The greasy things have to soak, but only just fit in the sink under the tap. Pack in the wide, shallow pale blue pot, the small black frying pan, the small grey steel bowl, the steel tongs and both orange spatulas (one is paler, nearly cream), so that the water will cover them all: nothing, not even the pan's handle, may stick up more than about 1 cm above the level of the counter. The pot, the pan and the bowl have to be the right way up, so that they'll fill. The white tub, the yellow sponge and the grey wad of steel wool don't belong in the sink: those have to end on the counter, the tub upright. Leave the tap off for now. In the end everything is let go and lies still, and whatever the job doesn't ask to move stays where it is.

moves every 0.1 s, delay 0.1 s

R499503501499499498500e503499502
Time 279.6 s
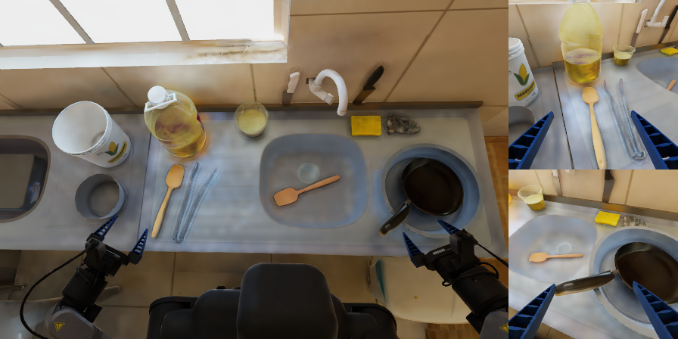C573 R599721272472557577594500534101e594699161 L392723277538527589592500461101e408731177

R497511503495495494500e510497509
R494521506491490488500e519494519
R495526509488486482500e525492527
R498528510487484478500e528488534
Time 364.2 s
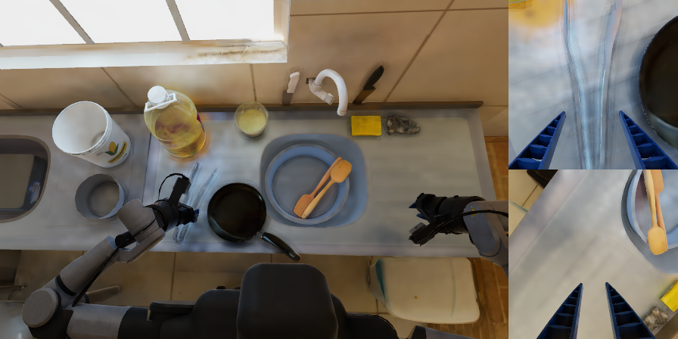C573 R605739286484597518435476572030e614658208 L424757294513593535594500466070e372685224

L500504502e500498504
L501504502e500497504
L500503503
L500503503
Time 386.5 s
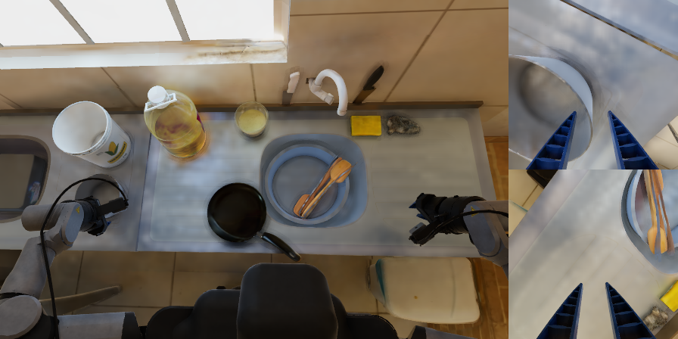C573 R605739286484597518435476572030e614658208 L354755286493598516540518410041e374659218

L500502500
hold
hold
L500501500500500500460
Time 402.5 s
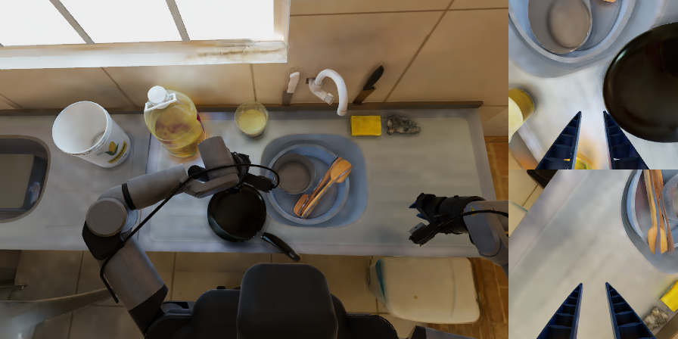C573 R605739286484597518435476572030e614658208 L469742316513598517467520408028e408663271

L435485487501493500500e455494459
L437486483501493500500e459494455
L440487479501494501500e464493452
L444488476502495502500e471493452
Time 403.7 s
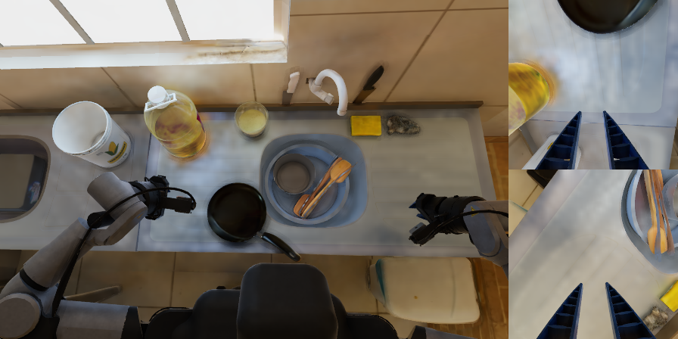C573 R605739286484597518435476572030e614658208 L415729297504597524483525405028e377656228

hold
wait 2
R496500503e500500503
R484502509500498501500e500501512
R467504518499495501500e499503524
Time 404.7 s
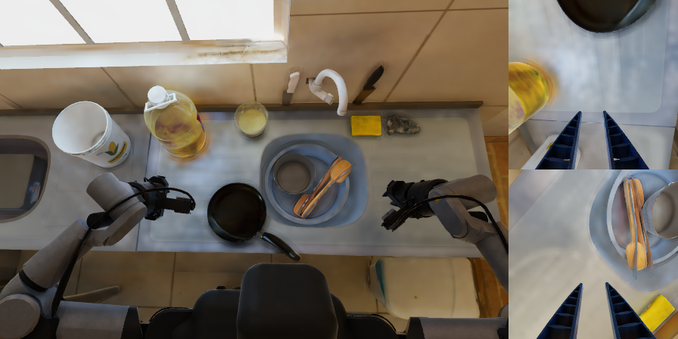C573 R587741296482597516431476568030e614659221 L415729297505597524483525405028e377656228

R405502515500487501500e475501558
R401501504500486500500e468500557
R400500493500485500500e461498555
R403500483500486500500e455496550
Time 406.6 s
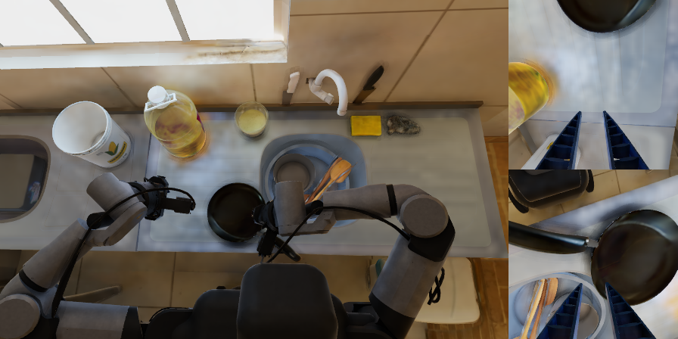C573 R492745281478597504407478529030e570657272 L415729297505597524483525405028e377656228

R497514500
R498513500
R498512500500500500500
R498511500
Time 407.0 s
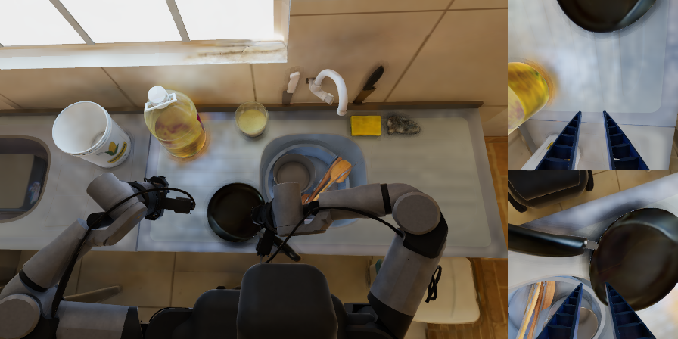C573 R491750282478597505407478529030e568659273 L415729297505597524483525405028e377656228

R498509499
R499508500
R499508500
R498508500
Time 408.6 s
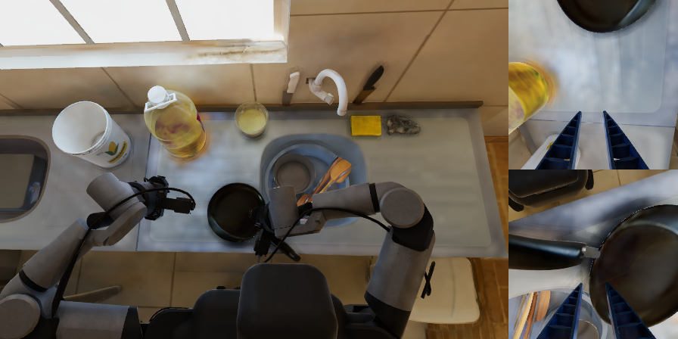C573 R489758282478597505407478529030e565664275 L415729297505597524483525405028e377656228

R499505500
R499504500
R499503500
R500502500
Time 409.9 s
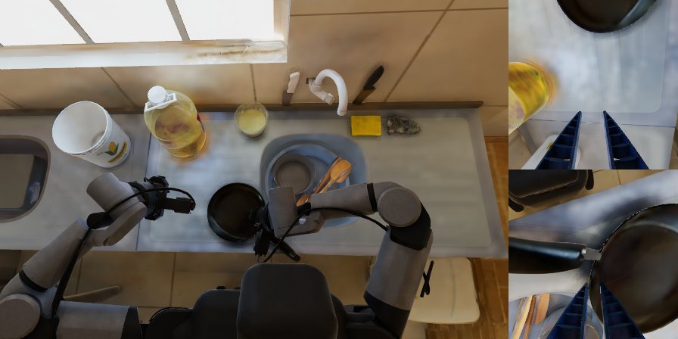C573 R489760282478597505407478529011e564665276 L415729297505597524483525405028e377656228

R500500500500500500494
R500500500500500500494
R500500500500500500494
R499494500503500508494
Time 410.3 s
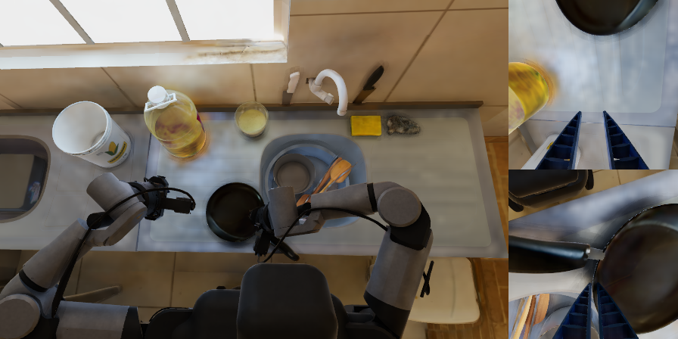C573 R489760282478597505407478529007e565665275 L415729297505597524483525405028e377656228

R499488500506500516494
R503491499503501510495
R503491498502501509500
R499487499504500513500
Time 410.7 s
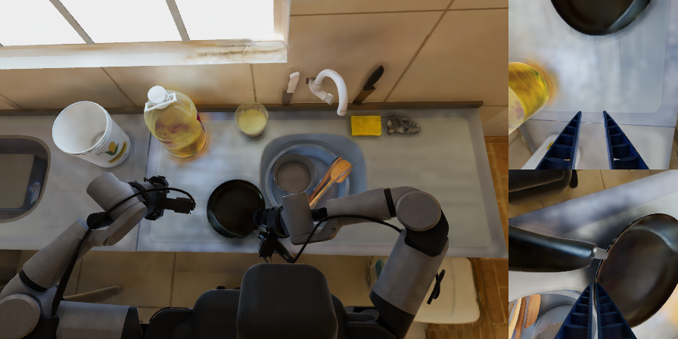C573 R488757282465593510411464528004e573665273 L415729297505597524483525405028e377656228

R500488499503500512500
R500487499502500509498
R500485500502500508498
R499483501502500509498
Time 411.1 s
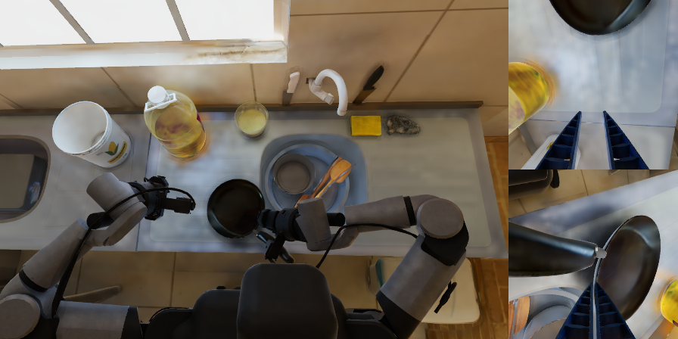C573 R488752282450586515418448525003e584667268 L415729297505597524483525405028e377656228

R499483501503500509499
R499485500502501508499
R499491499501500504499
R499496500
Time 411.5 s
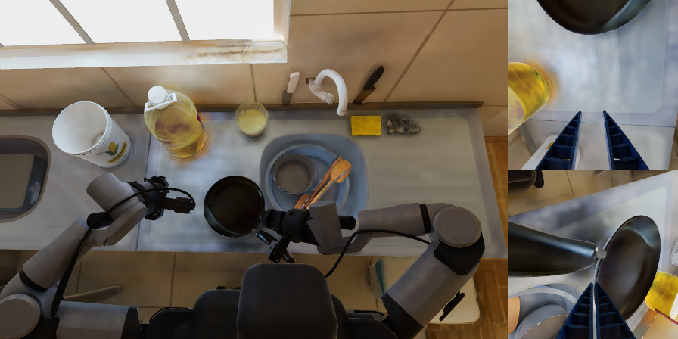C573 R488747282442579518424439524003e590667264 L415729297505597524483525405028e377656228

R499497500
R499497500
R499497500
R499497501
R499498501
hold
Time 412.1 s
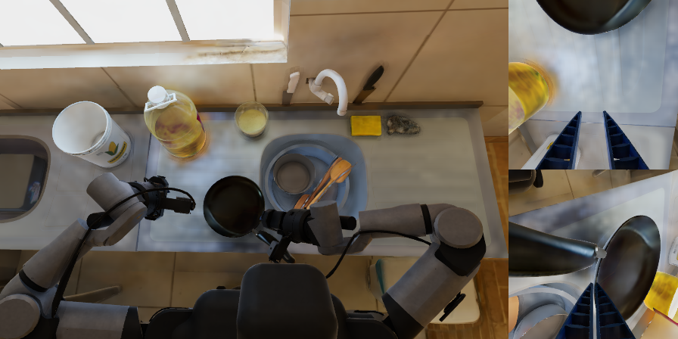C573 R488746282442579518424439523003e591667263 L415729297505597524483525405028e377656228

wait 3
R505501504
R509502507
R513504510
R512504510
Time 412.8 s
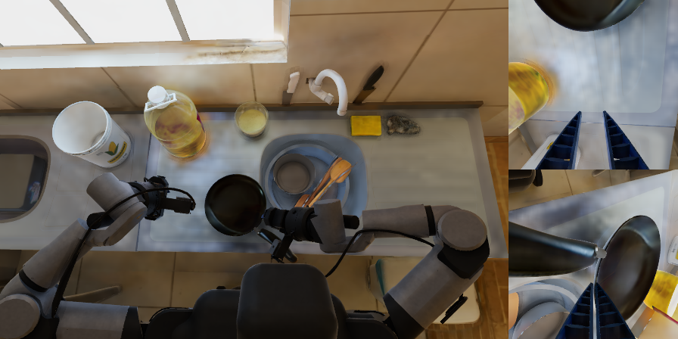C573 R489746283441579518425438522003e592666262 L415729297505597524483525405028e377656228

R512504510499500500499
R512504510
R513504511500500500499
R511503509
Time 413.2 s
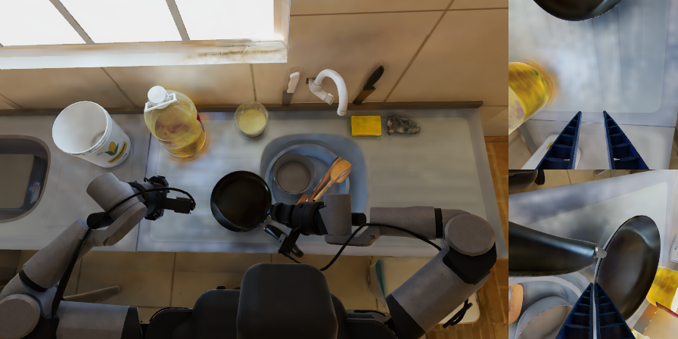C573 R494747287440578517424438521003e595665259 L415729297505597524483525405028e377656228

R511503508
R511503509
R513504510499500500499
R513504510
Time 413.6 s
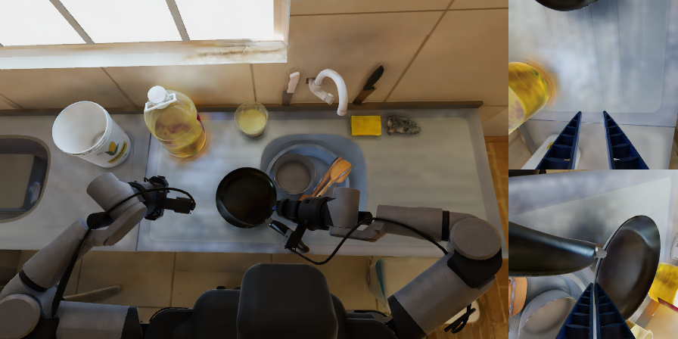C573 R499748291440578517424438520003e597665257 L415729297505597524483525405028e377656228

R513505510499501500499
R512505509500500501499e508508494
R512505509e508509494
R511504507
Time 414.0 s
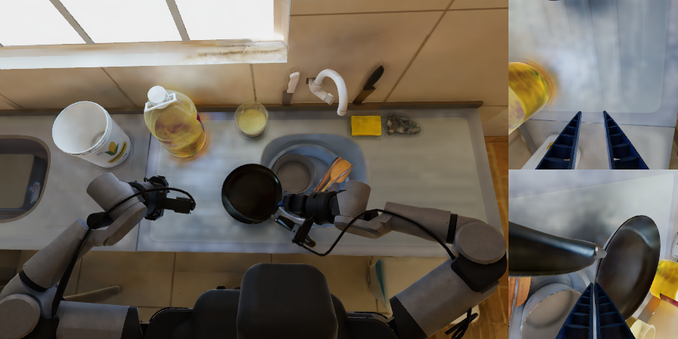C573 R503749294439578516425437519003e599666255 L415729297505597524483525405028e377656228

R511504507
R512504508499500500499
R513504510
R513504510499500500499
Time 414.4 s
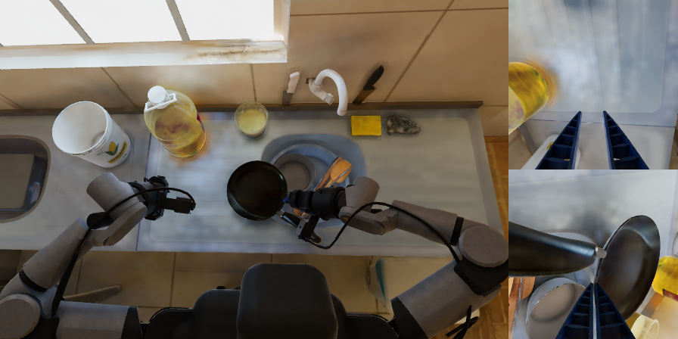C573 R507750297439577516425437519003e601668253 L415729297505597524483525405028e377656228

R512505509
R512505509
R512504508499500500499
R511503507
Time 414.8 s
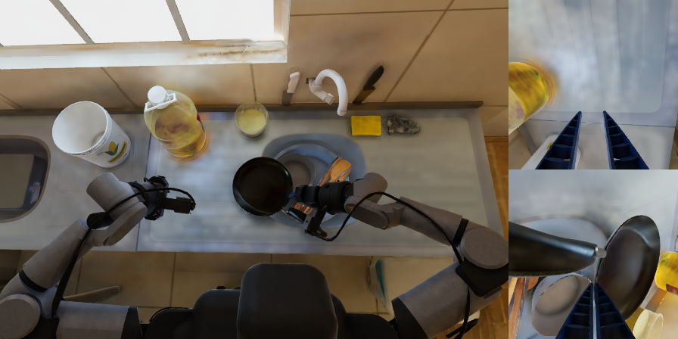C573 R512751301439577515425437518003e603670251 L415729297505597524483525405028e377656228

R511504507
R511504507499499500499
R512504508
R512504509
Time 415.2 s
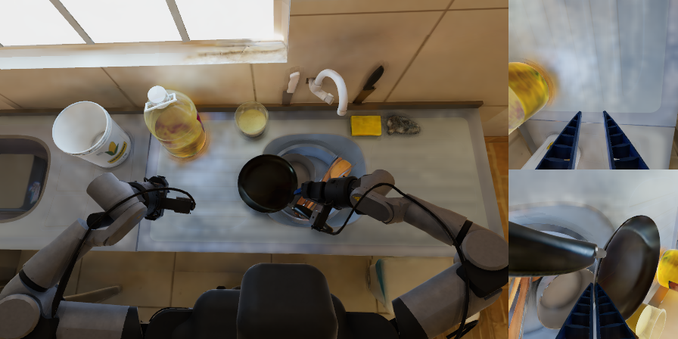C573 R517752304438577514425437517003e604671250 L415729297505597524483525405028e377656228

R512504508
R512504508
R512504508499499500499
R510504507
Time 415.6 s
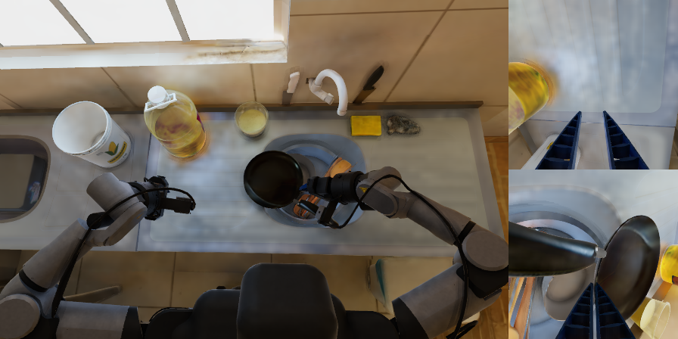C573 R522753308438577514425437517003e604673250 L415729297505597524483525405028e377656228

R509504507
R509504506
R510504507499500501499
R509504507
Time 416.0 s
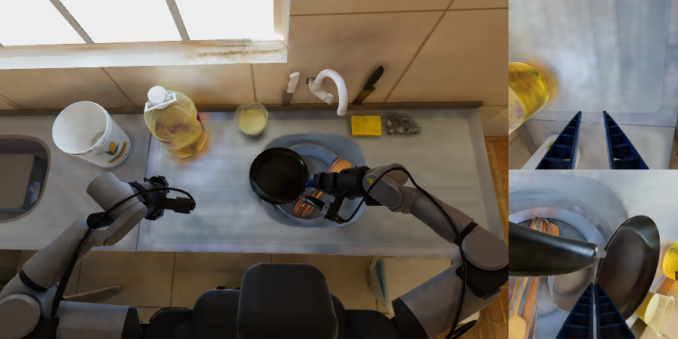C573 R526754311438577514424437516003e605674250 L415729297505597524483525405028e377656228

R510505507499499501499
R510505507
R510504507
R507503505
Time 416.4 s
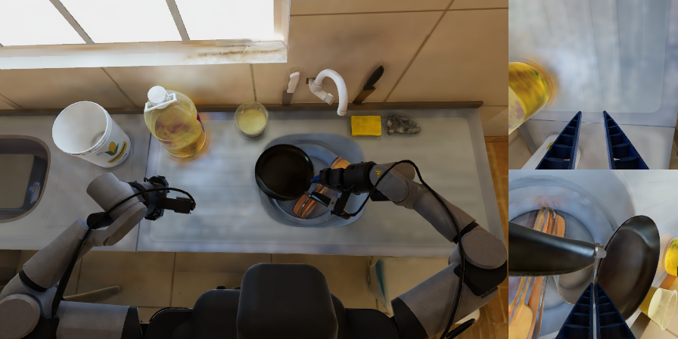C573 R531755315437577513425436515003e604677250 L415729297505597524483525405028e377656228

R507505505
R508508505499499500499
R508509506
R507509506499499501499
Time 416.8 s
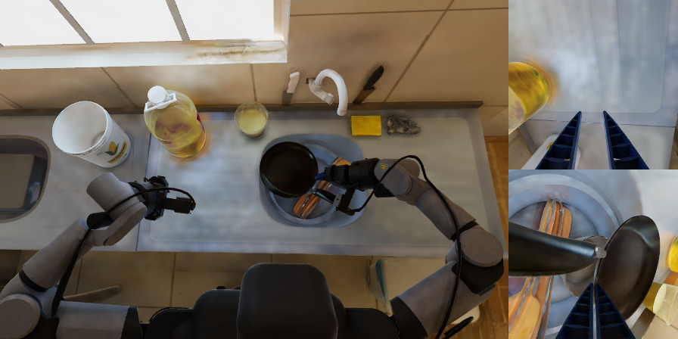C573 R535757318438577513424436515003e604679251 L415729297505597524483525405028e377656228

R508509506
R509509505
R507508505
R504506503499499501499
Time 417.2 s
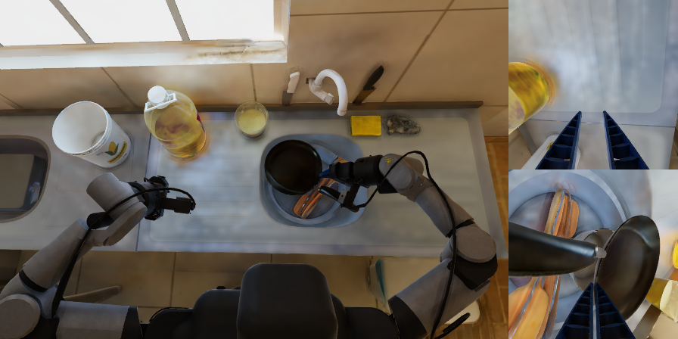C573 R540760321437577513425436514003e603681253 L415729297505597524483525405028e377656228

R500507500
R498510498
R498511497
R499510498
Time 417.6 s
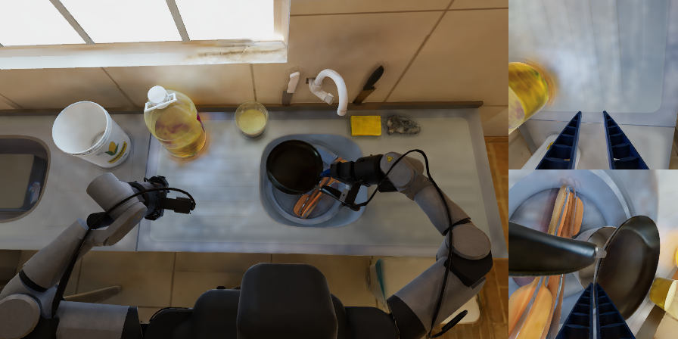C573 R541762322437577512425436514003e602683254 L415729297505597524483525405028e377656228

R498509499
R498508499
R498508498
R498507498
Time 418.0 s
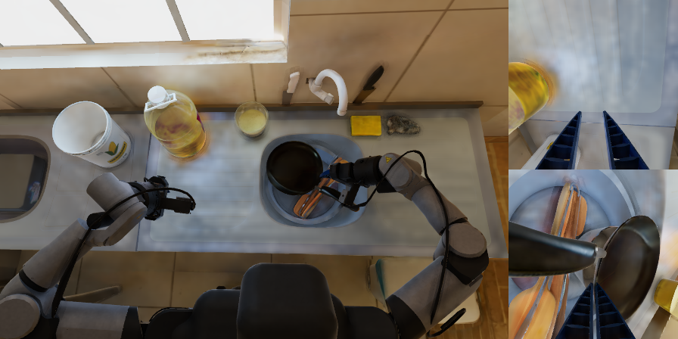C573 R541766322437577512425436514003e601685254 L415729297505597524483525405028e377656228

R498506498
R498506498
R498506498
R498505498
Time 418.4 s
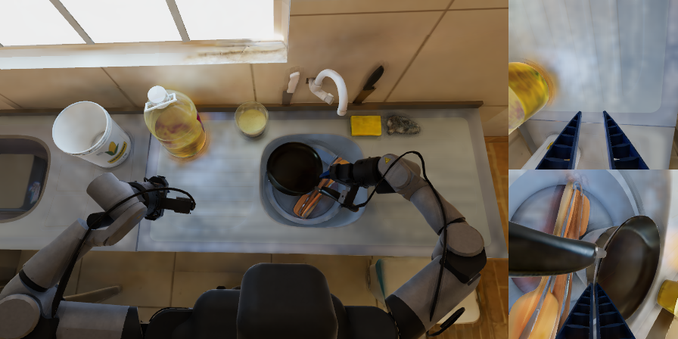C573 R541768322437577512425436514003e601687255 L415729297505597524483525405028e377656228

R498505498
R498505498
R498505498
R498505499
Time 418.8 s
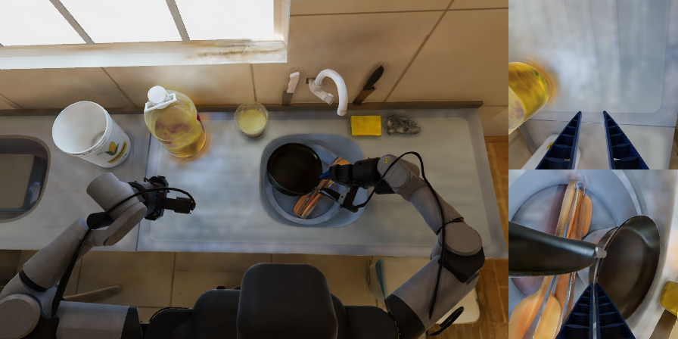C573 R541770322437577512425436514003e600688255 L415729297505597524483525405028e377656228

R497504499
R497504498
R498505498
R498505498
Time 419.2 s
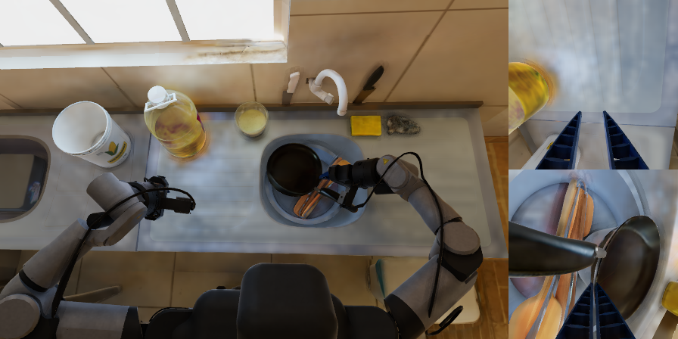C573 R541771322437577512425436514003e600688255 L415729297505597524483525405028e377656228

R498503498
R498502498
R498501499
R497501498
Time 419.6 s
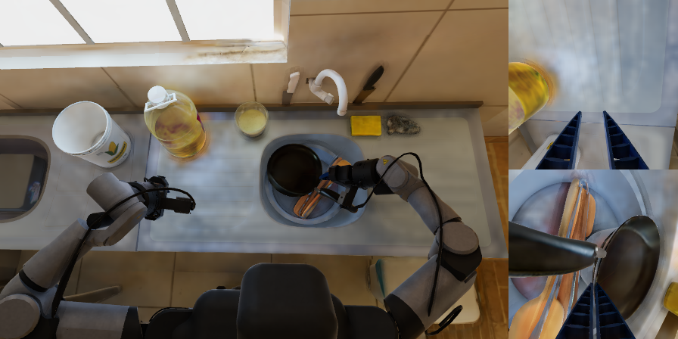C573 R541772322437577512425436514003e600689255 L415729297505597524483525405028e377656228

R497501498
R497501498
R498501498
hold
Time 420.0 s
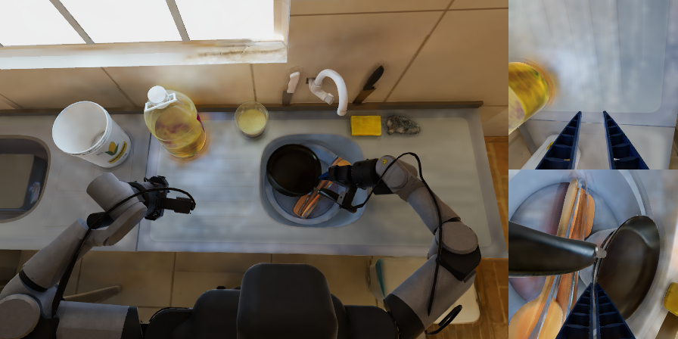C573 R540772322437576512425435514003e600689255 L415729297505597524483525405028e377656228

hold
hold
R500500500500500500524
R500500500500500500524
R501500500500500500516
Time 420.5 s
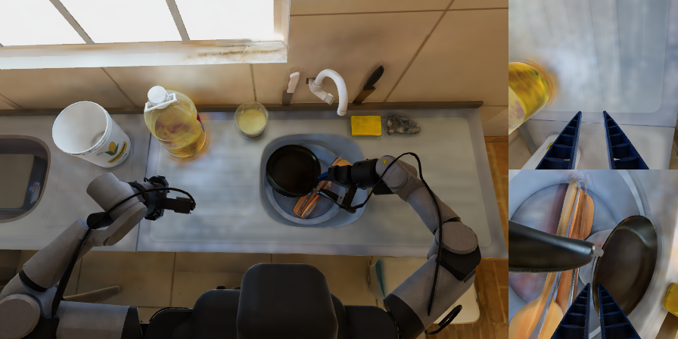C573 R540772322436576512425435514017e600689255 L415729297505597524483525405028e377656228

R501501499
hold
hold
hold
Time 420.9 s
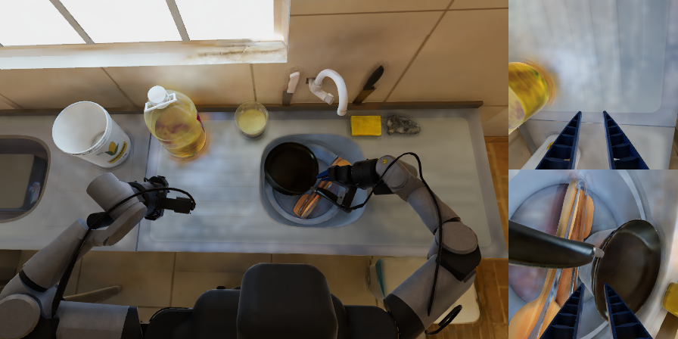C573 R540772322436576512425435514026e600689255 L415729297505597524483525405028e377656228

R504496499
R508491499
R510488499
R509487500
R509487500
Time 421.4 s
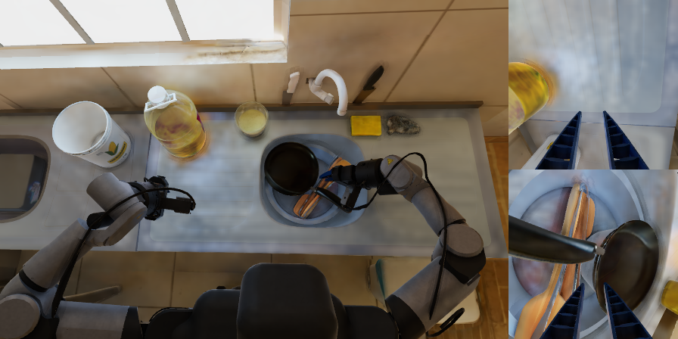C573 R543769321436576512425435514026e601687254 L415729297505597524483525405028e377656228

R509487500
R509487500
R509487499
R506490500
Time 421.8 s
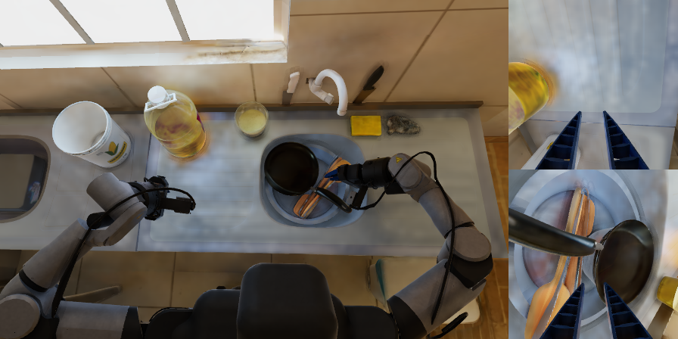C573 R547765320436576512425435514026e603685252 L415729297505597524483525405028e377656228

R502495501
R500498501
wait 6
R511496497499499499500e502494498
R539486489498498496500e508482491
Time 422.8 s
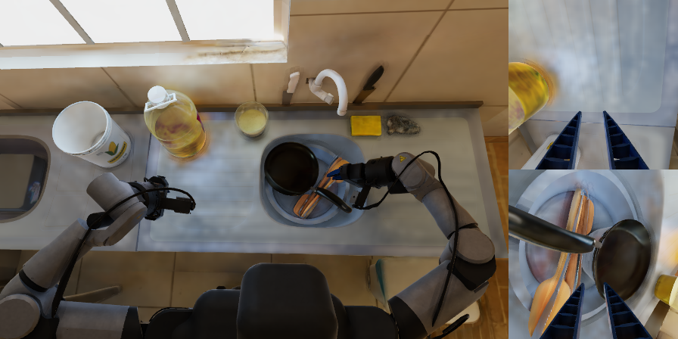C573 R548763320436576511425435514026e604683251 L415729297505597524483525405028e377656228

R571472480498499494500e515468480
R587457473499501497500e519461469
R583450467501503500500e518464464
R566454468502504502500e514473465
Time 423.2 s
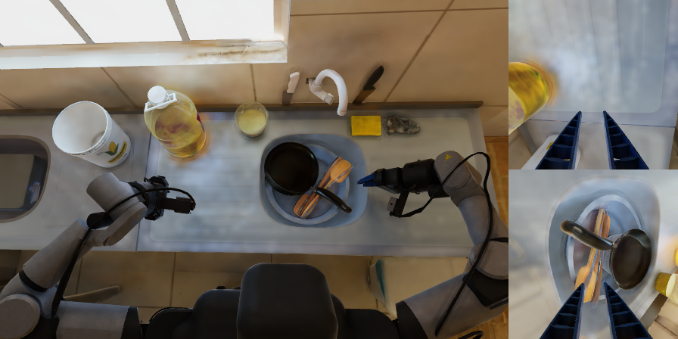C573 R571752311438578507423438513026e608673244 L415729297505597524483525405028e377656228

R540469478502503503500e508485477
R516488492e503495491
R503498498
hold
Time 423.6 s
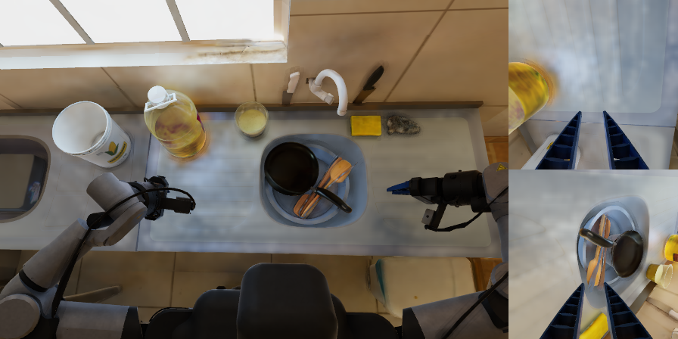C573 R589738301436576512425435514026e612666234 L415729297505597524483525405028e377656228

hold
hold
hold
hold
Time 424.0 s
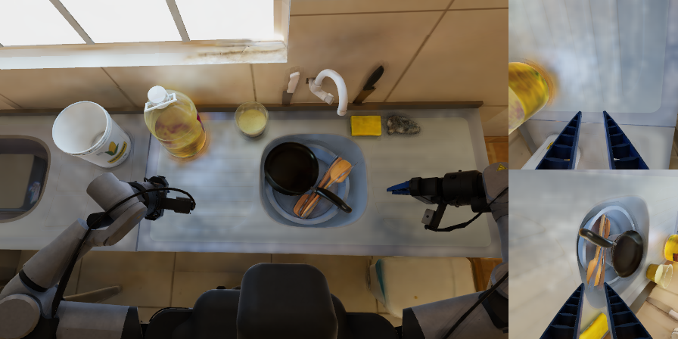C573 R589738301436576512425435514026e612666234 L415729297505597524483525405028e377656228

hold
hold
hold
hold
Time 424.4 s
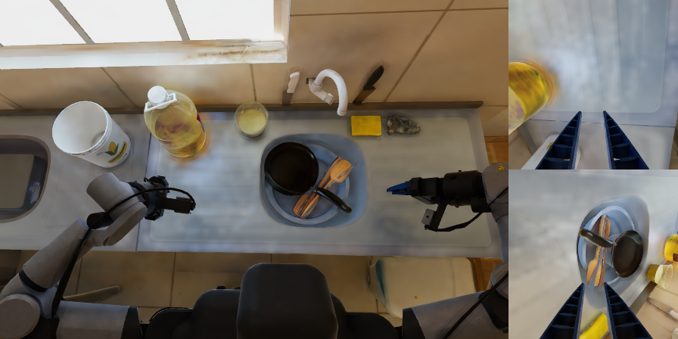C573 R589738301436576512425435514026e612666234 L415729297505597524483525405028e377656228

hold
hold
hold
hold
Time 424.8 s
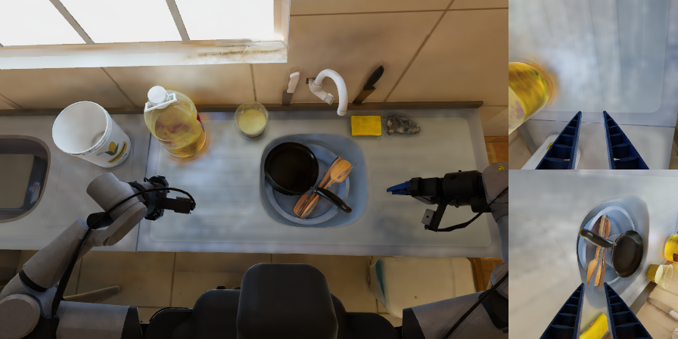C573 R589738301436576512425435514026e612666234 L415729297505597524483525405028e377656228

done
